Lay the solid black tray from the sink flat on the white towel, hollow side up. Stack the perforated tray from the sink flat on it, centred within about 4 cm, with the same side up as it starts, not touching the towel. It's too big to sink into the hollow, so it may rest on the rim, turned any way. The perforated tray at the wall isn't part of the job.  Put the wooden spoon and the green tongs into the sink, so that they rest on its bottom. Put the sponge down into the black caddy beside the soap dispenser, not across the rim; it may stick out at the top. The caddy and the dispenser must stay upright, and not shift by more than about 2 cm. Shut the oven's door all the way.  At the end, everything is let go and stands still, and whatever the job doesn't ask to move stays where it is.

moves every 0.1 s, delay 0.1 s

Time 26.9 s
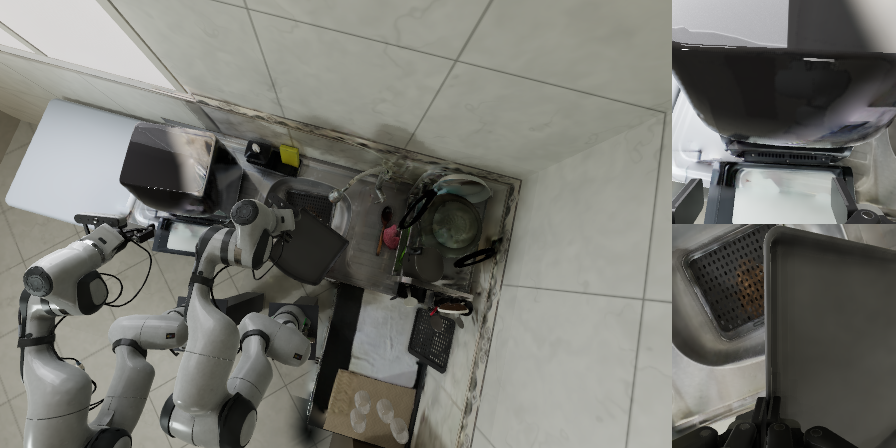C581 R457763275508600498576493435006e426686161 L339744288503586551599502490089e342704135

R551475421504526504495
R558478423504527502495
R562482422503525500495
R560486421502522499495
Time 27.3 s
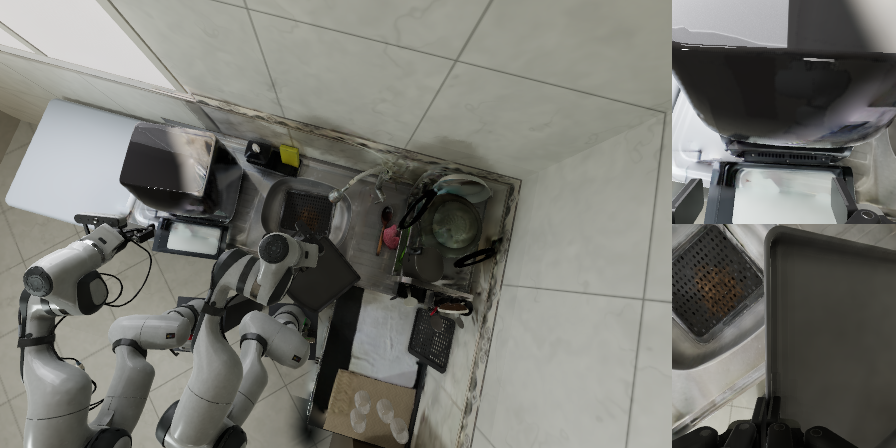C581 R475755254504600500556498417006e419695148 L339744288503586551599502490089e342704135

R554491419502517499495
R549494418502512499495
R544499415502506499495
R539502414
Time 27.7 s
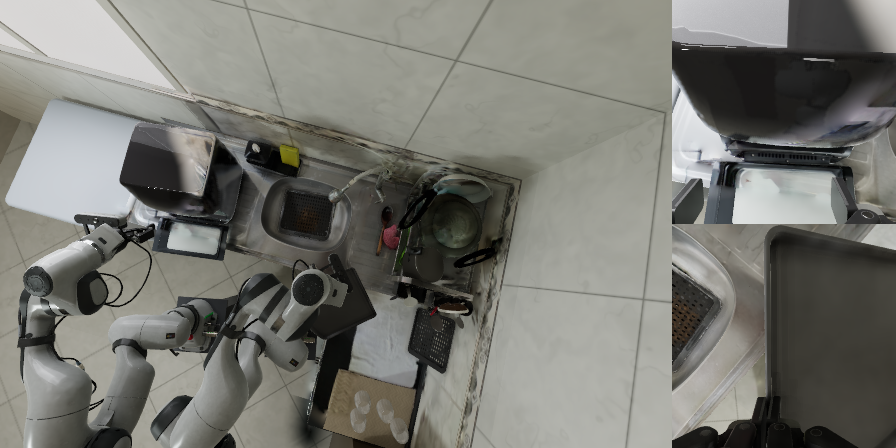C581 R496753228504600500540498408006e411703144 L339744288503586551599502490089e342704135

R533508411502495499495
R529511410502491499495
R525517411503487499495
R522520414503485499495
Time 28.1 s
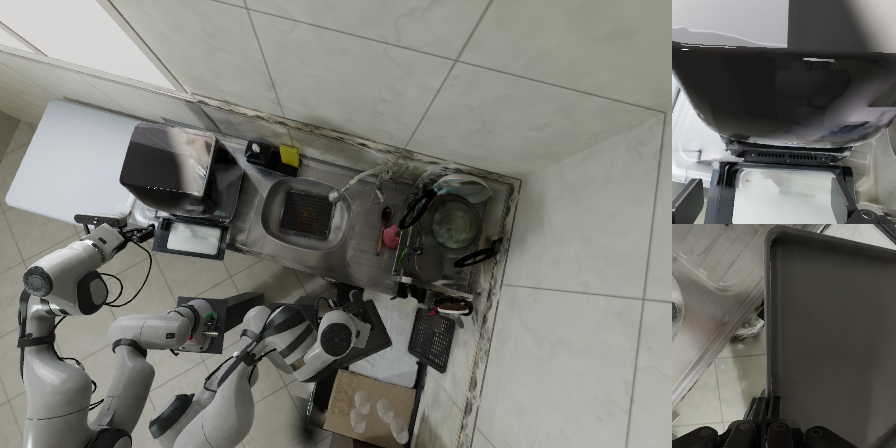C581 R507756204504600500543499410006e407709141 L339744288503586551599502490089e342704135

R520528423503482498495e483539482
R518533431502480498495e488535482
R518543444502477498495
R519550455502475498495
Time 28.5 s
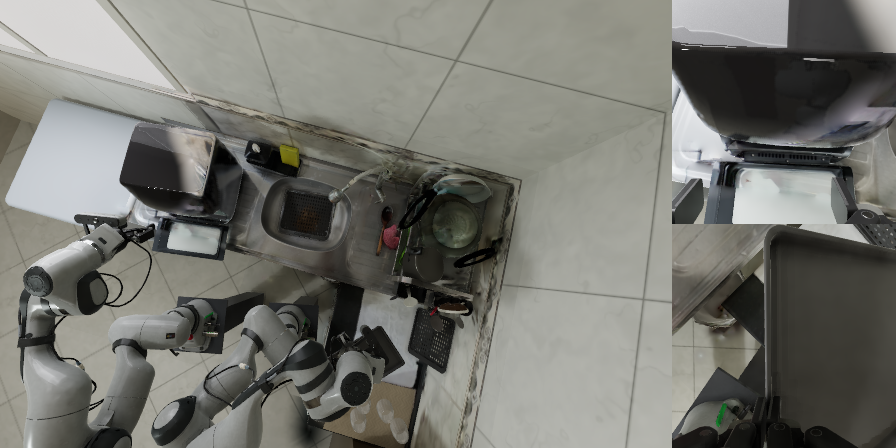C581 R516766179502600501556500417006e405715137 L339744288503586551599502490089e342704135

R521560469501472498495
R521567479501470498495
R521576490500468499495
R522582498500466500495
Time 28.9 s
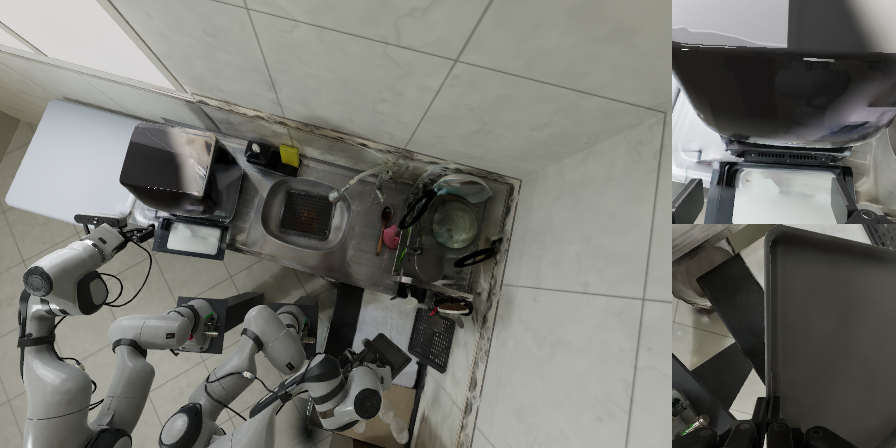C581 R523787168502600502575500434006e409719131 L339744288503586551599502490089e342704135

R523586502499466501495
R523587503498467501495
R521583501497471501495
R518579500497476501495
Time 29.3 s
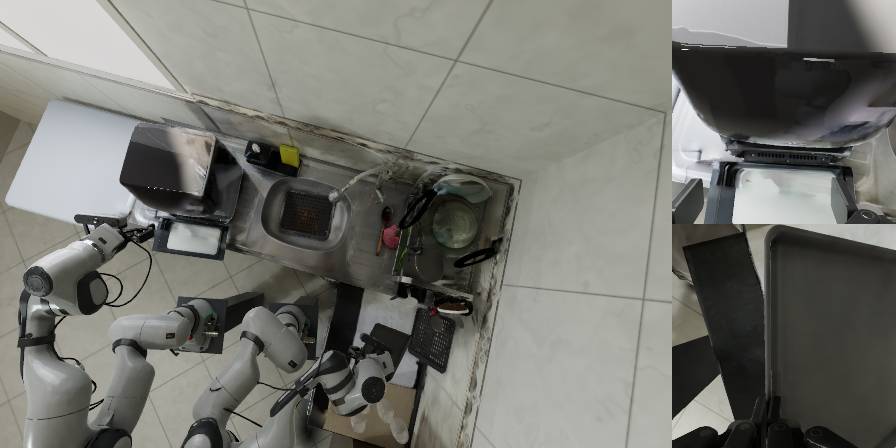C581 R531818168501600503592500461006e422720124 L339744288503586551599502490089e342704135

R515573498497483501495
R514568496498488501495
R509561497498492500495
R505556500499495500495
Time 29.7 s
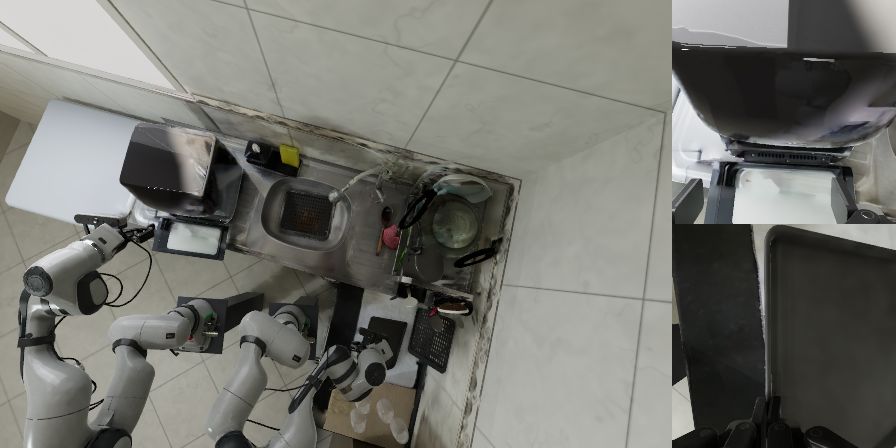C581 R533839166499600501596501471006e435720119 L339744288503586551599502490089e342704135

R498549504
R491545508
R487543509
R487542511e516522490
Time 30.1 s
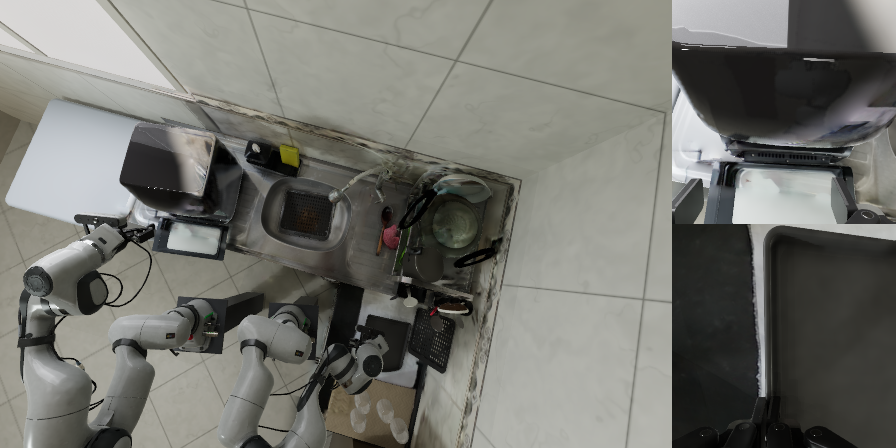C581 R530855166499600499596500473005e445724116 L339744288503586551599502490089e342704135

R490540512e515526489
R494540513
R498534514503501499495
R500531515503502500495
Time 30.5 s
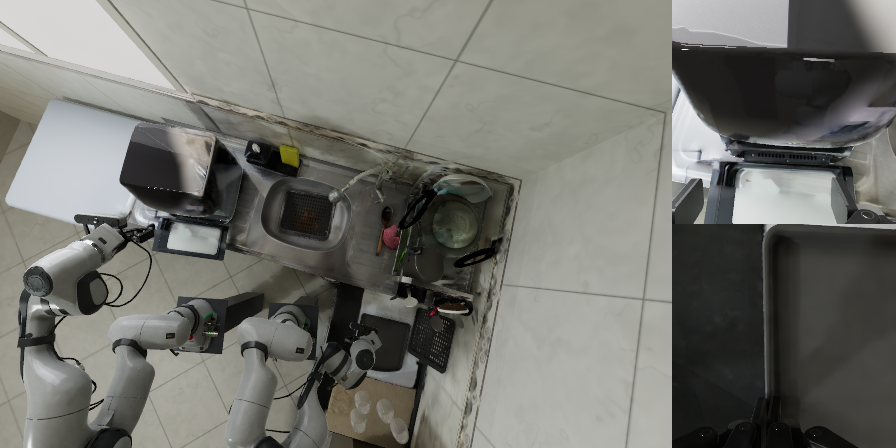C581 R526867165500600497597500474006e450728114 L339744288503586551599502490089e342704135

R502523515504502500495
R503518515504502500495
R504511514504501499495
R504507514503501499495
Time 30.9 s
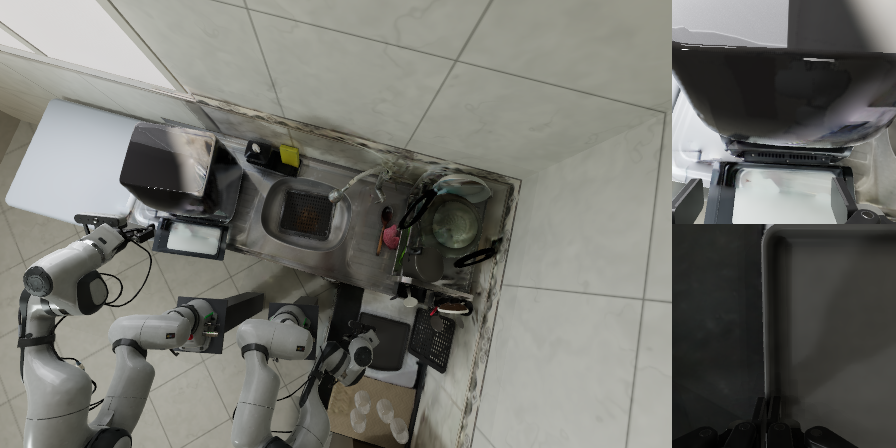C581 R526874165499600498596500474006e452733112 L339744288503586551599502490089e342704135

R504503514503501499495
R504501514503501499495
R504500514503501500495
R504500514503501500495
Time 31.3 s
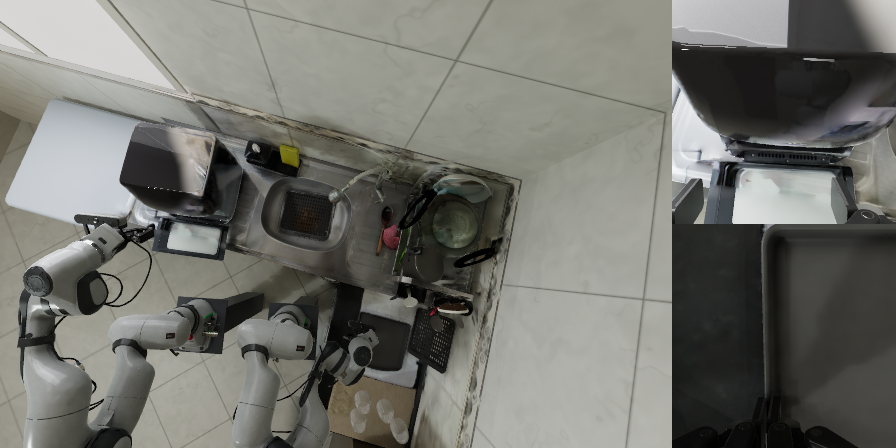C581 R526875166500600498596500473006e452735112 L339744288503586551599502490089e342704135

R504500514503501500495
R503500513
R502500511
R501499507
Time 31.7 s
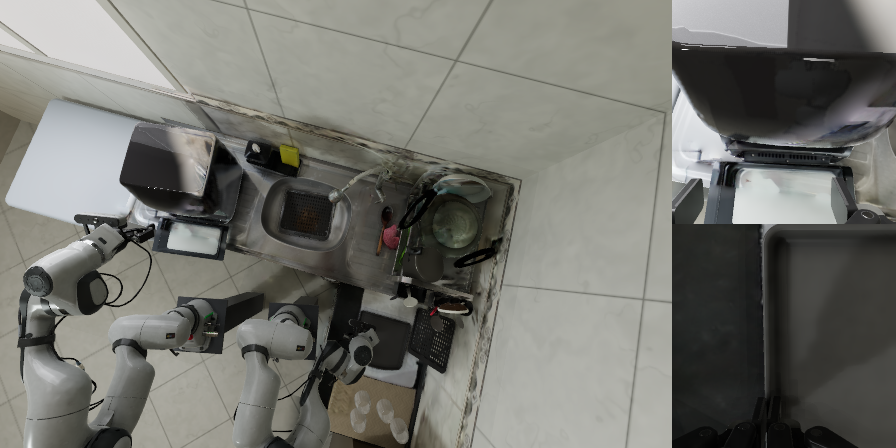C581 R527875169500600500596500472006e452737111 L339744288503586551599502490089e342704135

R501498503
R501497500
R500497498
R499497497
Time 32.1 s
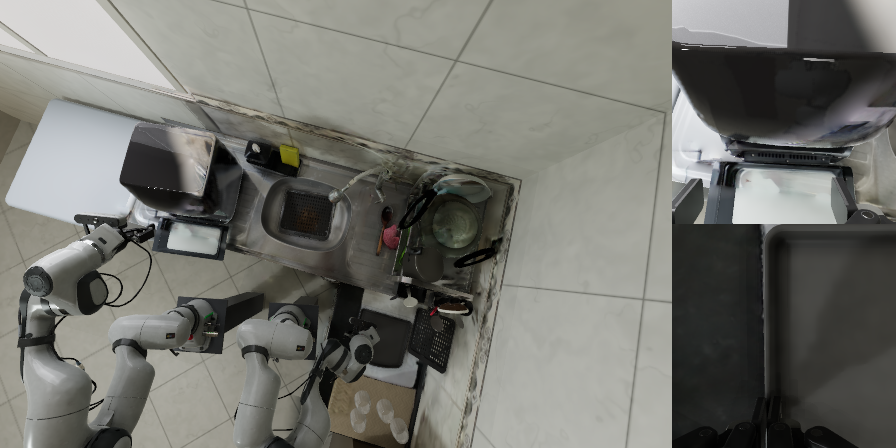C581 R527875170500600501596500473006e452738111 L339744288503586551599502490089e342704135

R499498497
R499498497
R498498497
R498498497
R498498497
R498498497
R497499497
R497499498
R497499499
